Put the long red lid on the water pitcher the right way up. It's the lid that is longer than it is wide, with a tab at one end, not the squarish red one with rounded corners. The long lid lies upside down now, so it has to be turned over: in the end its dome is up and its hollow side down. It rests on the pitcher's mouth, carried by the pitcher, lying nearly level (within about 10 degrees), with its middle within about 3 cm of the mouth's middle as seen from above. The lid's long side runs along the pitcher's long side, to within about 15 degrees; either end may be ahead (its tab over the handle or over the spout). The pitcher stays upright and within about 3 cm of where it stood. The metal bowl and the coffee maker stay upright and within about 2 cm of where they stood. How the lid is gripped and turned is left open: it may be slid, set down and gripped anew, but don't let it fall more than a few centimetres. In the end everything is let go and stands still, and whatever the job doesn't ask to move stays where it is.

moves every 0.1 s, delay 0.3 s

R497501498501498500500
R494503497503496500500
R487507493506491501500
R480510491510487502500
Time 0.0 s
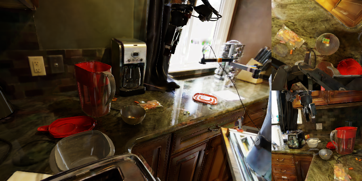C522 R532522399484599504458497409083e655458353

R473514488514482502500
R469516486516479503500
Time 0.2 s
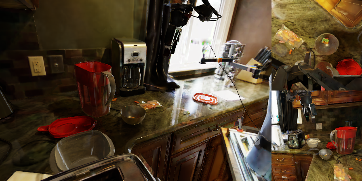C522 R531523398484599505460498408083e655458353

R467518484518477503495
R466518484518477503495
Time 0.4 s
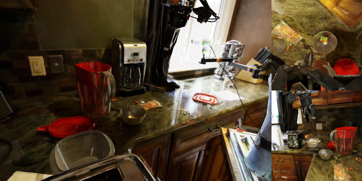C522 R528524396482598509467502406083e655458353

R466517485518476503495
R466517485518476502500
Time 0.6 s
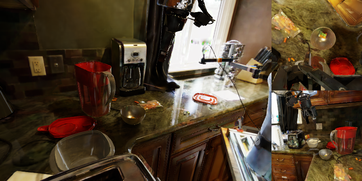C522 R523527393479597515478510403082e654458353

R466516485518476502500
R465517484517476502500
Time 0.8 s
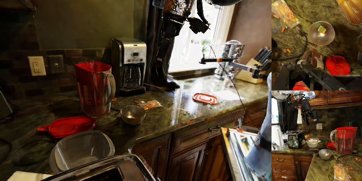C522 R518529390475595521489518402078e652457353

R465517484517476503500
R464517484517476503500
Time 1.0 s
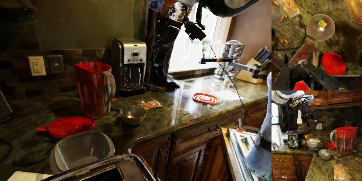C522 R513532387471592526500527404076e650457353

R463519486518476502500
R462522489518477501500
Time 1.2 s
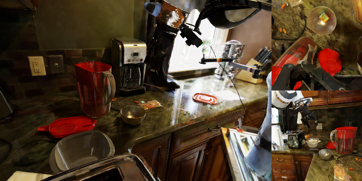C522 R508534384466589530511535407076e647456354

R461526496517478500500
R460531502516480500500
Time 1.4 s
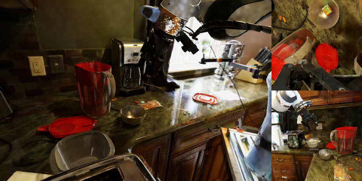C522 R503537381461586533521543412076e644456354

R465527505512484500500
R464528507511486500500
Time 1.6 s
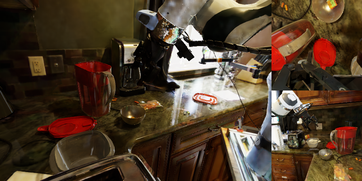C522 R498540379457582536531551420076e639455354

R461527508512486500500
R460525507511487500500
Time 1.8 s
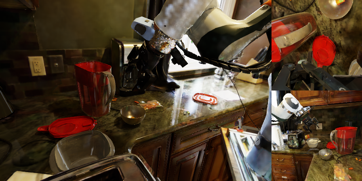C522 R494546380453580538539557428076e634455355

R457528506511487500500
R455530506511486500500
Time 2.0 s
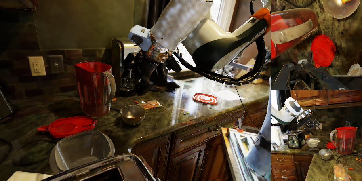C522 R490550381451577540544562435076e628455356

R456528506509486500500
R455530506509486500500
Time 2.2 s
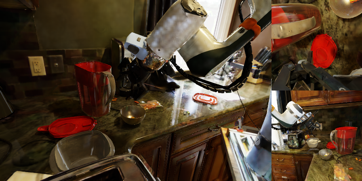C522 R486554382449575542549565442076e622455358

R454531507509486500500
R456529506509487501500
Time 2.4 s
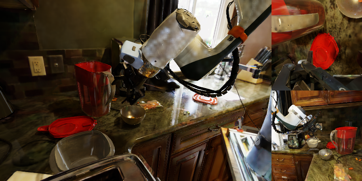C522 R482559383447573543554569451076e616456361

R457532506508489501500
R457534507507491502500
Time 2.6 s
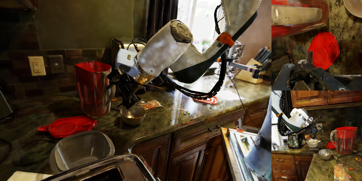C522 R477563384444571543558571459076e609458365

R458534508507492502500
R466524507505495502500
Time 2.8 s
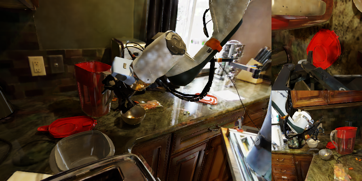C522 R472568384441569542561572467076e603460368

R469521505503497502500
R472517504503498503500
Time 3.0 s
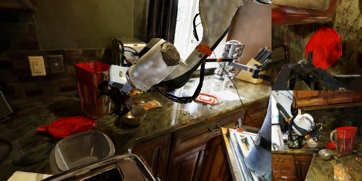C522 R468573385439567542562573472076e597463372

R474515504503498503500
R477515504503498503500
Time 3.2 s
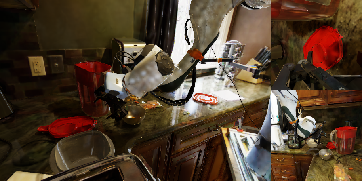C522 R465578386438567541563574475076e593466374

R479513505502499502500
R482510505502499502500
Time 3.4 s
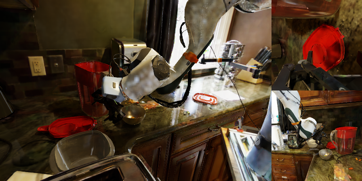C522 R462580386437566541563574477076e590468375

R483508505502499503500
R484506504502499503500
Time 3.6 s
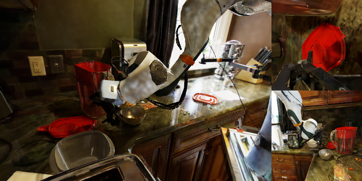C522 R460583386437565541563575478076e588469376

R485506504502500503500
R485506504
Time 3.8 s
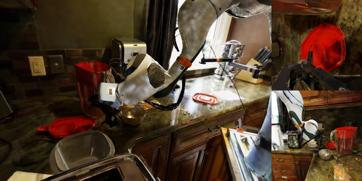C522 R459584387436565541563575479076e586471377

R487504503
R488502503
